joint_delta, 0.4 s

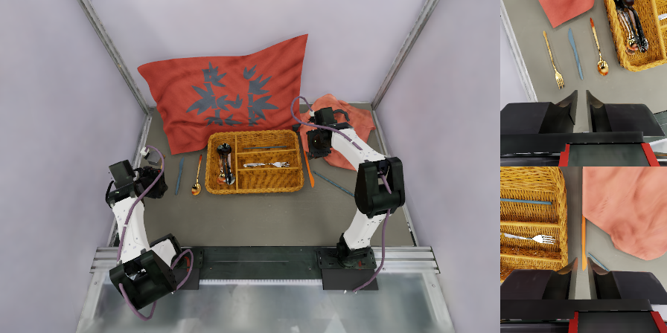R joints 11 102 76 -39 -1 6, 387 -222 95, 41 11 -90, 10 -99 -7, 20. L joints 27 54 41 -41 28 33, 235 355 137, 68 -18 -71, -25 -97 1, 18. Camera -165 -2 963, 50 4 -86, 0 -100 -4

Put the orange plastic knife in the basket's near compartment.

R504525423599506502505 L500500500500500500499
